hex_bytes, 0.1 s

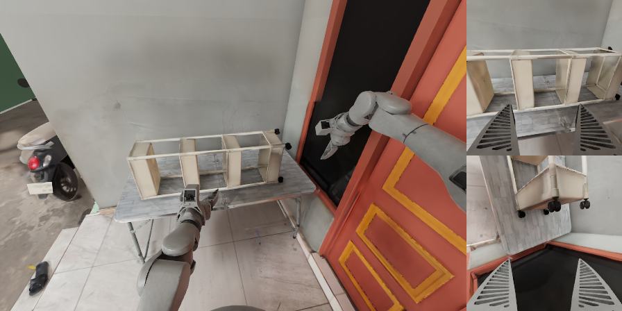R 409 428 753, -1 77 63, -1 -63 77, 119. L -124 529 548, -2 35 94, 100 0 2, 119. Base. Camera 733, 0 55 84, 100 -1 0

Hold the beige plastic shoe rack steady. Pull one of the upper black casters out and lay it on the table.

80080080080080080003580080080080080080002183E7F8810
